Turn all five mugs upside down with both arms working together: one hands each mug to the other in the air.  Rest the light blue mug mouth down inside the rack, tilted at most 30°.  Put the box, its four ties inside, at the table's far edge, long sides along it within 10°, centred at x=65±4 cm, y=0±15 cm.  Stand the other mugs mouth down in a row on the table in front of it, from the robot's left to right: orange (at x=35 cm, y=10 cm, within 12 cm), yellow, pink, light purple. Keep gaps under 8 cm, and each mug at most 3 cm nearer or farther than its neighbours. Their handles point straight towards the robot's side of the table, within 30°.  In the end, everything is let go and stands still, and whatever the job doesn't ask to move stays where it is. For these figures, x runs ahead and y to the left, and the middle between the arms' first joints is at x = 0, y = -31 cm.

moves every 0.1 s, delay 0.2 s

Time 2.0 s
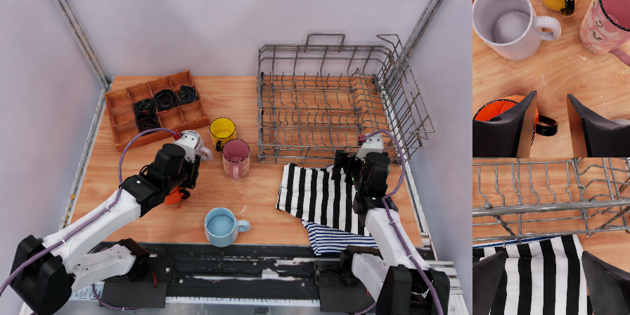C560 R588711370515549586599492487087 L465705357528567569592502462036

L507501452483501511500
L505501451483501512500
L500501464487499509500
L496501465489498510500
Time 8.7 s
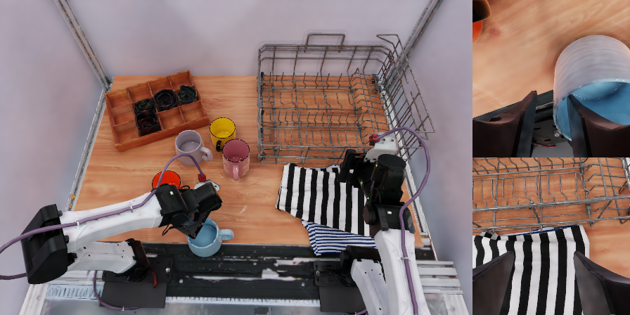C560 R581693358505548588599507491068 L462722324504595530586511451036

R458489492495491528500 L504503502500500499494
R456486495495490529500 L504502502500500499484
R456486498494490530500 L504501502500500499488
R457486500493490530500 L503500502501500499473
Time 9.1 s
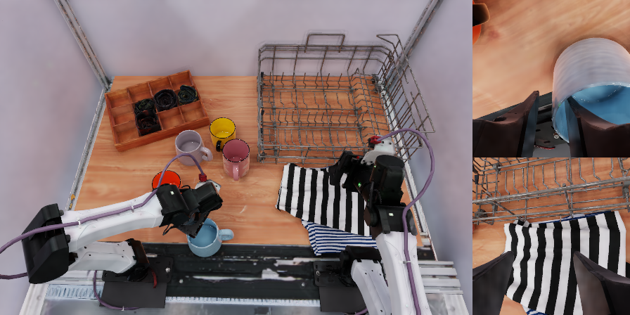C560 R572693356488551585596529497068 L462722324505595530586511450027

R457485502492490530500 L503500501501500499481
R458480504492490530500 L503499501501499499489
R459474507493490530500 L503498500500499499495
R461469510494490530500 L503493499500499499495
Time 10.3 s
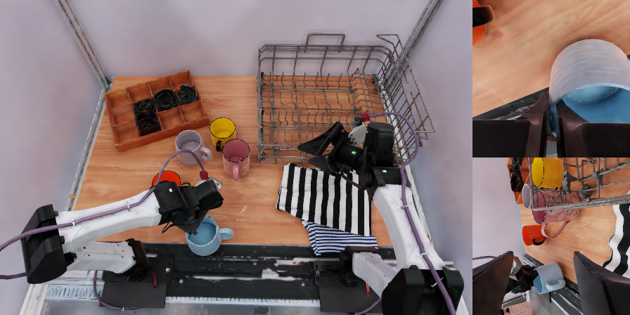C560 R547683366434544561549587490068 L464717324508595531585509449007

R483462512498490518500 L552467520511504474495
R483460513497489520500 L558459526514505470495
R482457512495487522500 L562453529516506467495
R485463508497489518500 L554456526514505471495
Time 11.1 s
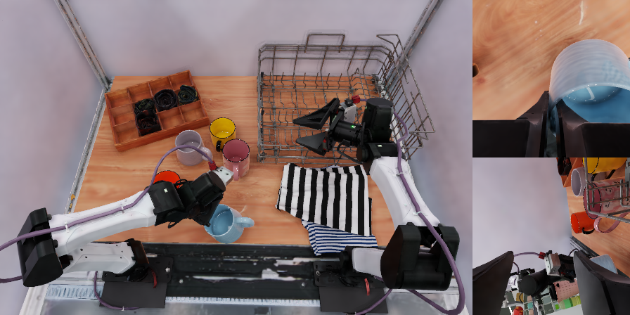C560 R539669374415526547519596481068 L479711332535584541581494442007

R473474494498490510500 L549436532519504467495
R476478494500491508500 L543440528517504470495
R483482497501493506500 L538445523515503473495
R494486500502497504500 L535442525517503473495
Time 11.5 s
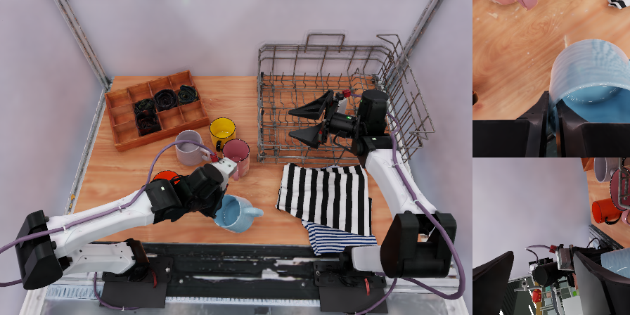C560 R532664374409519538510597477068 L486705338548574547578488439007

R498488501502498502500 L535436530520503470495
R499490500502498502500 L532440528519502472495
R499491500503498501500 L529443523517502474495
R499491500503498501500 L527438525520503473495
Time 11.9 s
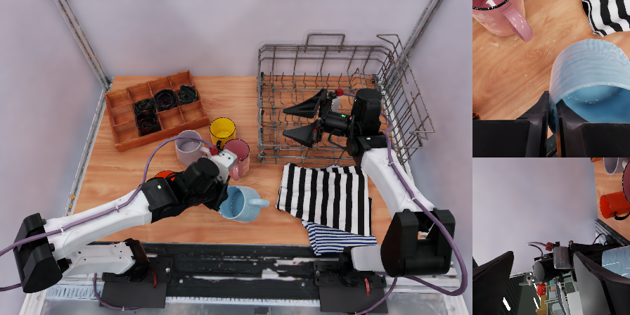C560 R531662374409517537508597477068 L490700343556565552576486437007

R499491499503498501500 L525431532524503471495
R499492499502498501500 L522434529522502473495
R499494499 L522436523520502475495
R499497499 L520431525523503474495
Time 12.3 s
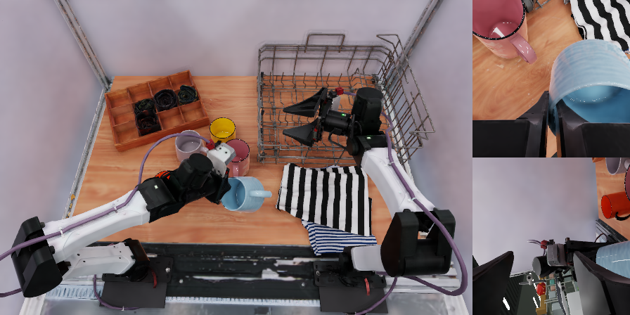C560 R531661374408516537508597479068 L491697349561555558575485435007

R500500500 L515426532527503473495
L513430529525502474495
L514431524523502476495
L513427525526503477495
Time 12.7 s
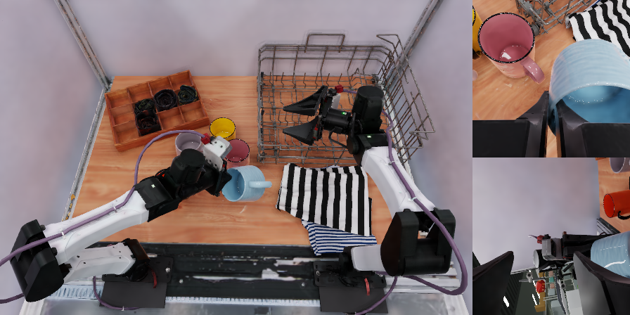C560 R531660374408515535508598479068 L490693355564544563574487434007

L508424531531504476495
L507428528528503478495
L507432524526503479495
L509428525529505481495
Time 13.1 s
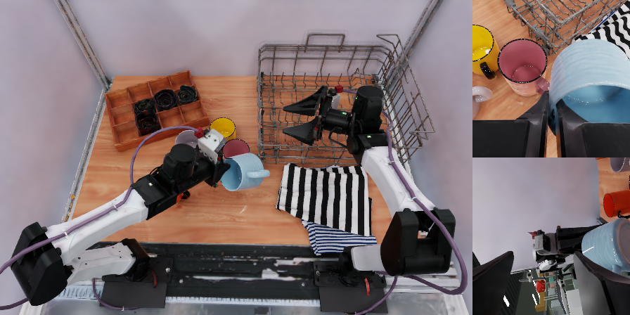C560 R531660374408515535508598479068 L489689362566533568573491433007

L509426532533507481495
L507432529530506483495
L507435523527505484495
L512430521531509485495
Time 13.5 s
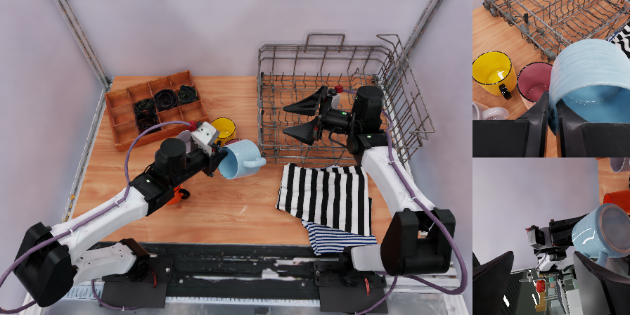C560 R531660374408515535508598479068 L487684370568521570572497431007

L517423526535513485495
L515427524532511486495
L511428516528508486495
L512422504526507485495
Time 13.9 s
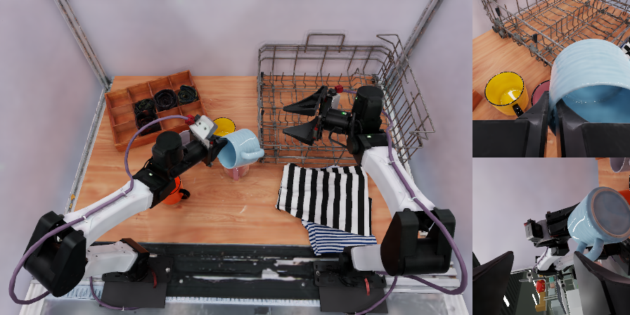C560 R531660374408515535508598479068 L488684377572514568568503427007

L513418500525506484495
L511422501523505485495
L510426501522504485495
L508429502521503486495
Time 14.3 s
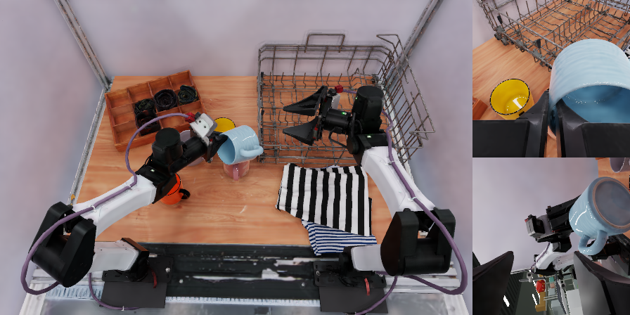C560 R531660374408515535508598479068 L489681379575509566566506425007

L511433511525506488495
L512443517526508491495
L511455518524508493495
L510467520522507495495
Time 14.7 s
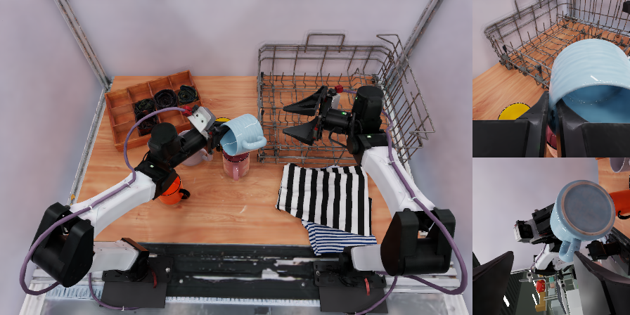C560 R531660374408515535508598479068 L493668380579494561561513422007

L509473517521507496495
L510472515521507496495
L508471513520506496495
L504474509517503496495
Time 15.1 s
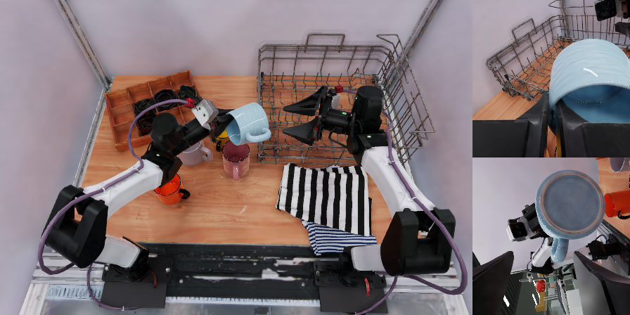C560 R531660374408515535508598479068 L497664386584486552554522419007

L502476507515502496495
L502480508514501496495
L502484510513501497495
L501487513512501497495
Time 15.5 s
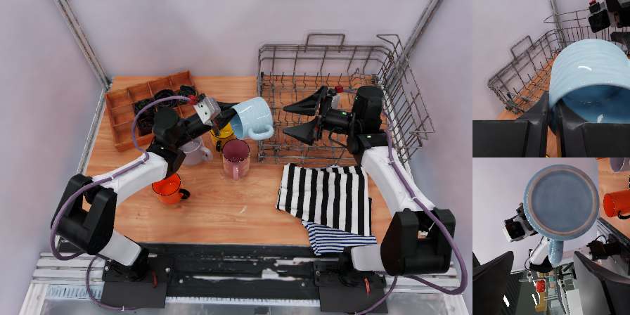C560 R531660374408515535508598479068 L500660387587480544548530418007

L501488513512501497495
L499488511511500497495
L498488508509498497495
L496489506507497497495
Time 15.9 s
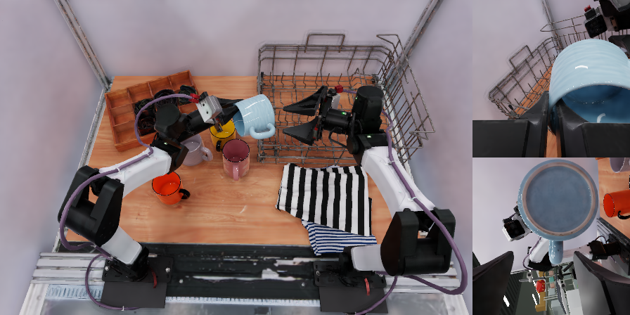C560 R531660374408515535508598479068 L502659390590478538544536418007

L495489506506496496495
L495490506505496496495
L495490507505496496495
L495493507504496497495
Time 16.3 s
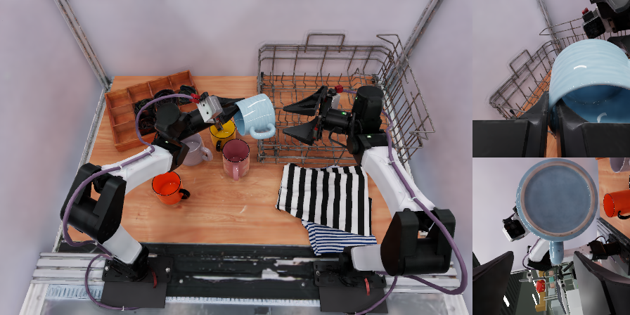C560 R531660374408515535508598479068 L502658389590476537543538418007

L496496507502496498495
L497498506501496499495
L498499504
L499499502
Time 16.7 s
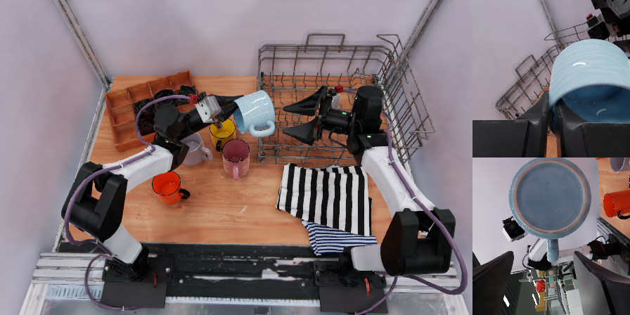C560 R531660374408515535508598479068 L501657390589473538546540421007

hold
hold
hold
hold
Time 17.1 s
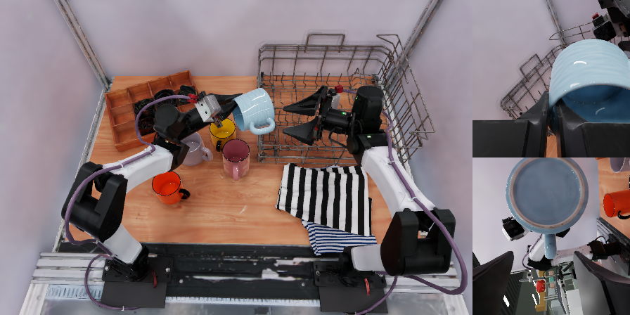C560 R531660374408515535508598479068 L500656391588473540548540422007

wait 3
R499503501504505501500
R497506502507509502500
R492505500507509502500
R485494498508506502500
R481485498509503501500
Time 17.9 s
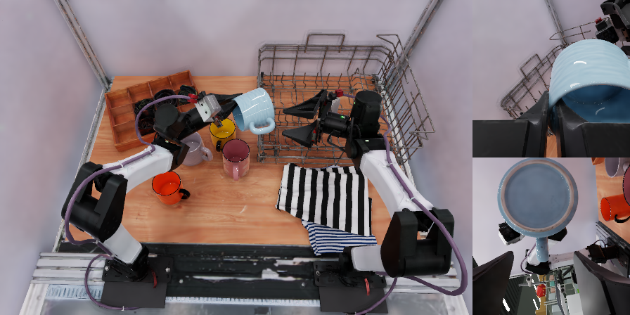C560 R530666374410516540507597477068 L500656391588473540548540422007

R479485498508502501500
R480489499505502501500
R481490500504502501500
R488491502504502502500
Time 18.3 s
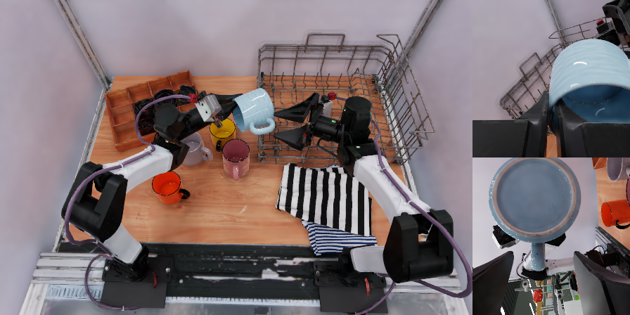C560 R524664373410514541507598482068 L500657391588473540548540422007

R490491503504502502500
R490492504504501502500
R489493504503500501500
R489495504
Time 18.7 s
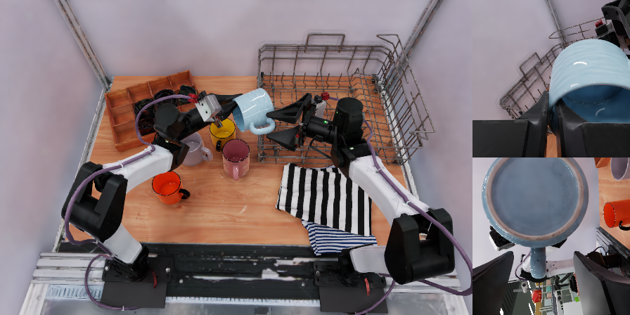C560 R520664373410513541507598483068 L500657391588473540548539422007

R490493505503500501500
R493490505504500502500
R493488504504500502494
R493487503504500502494
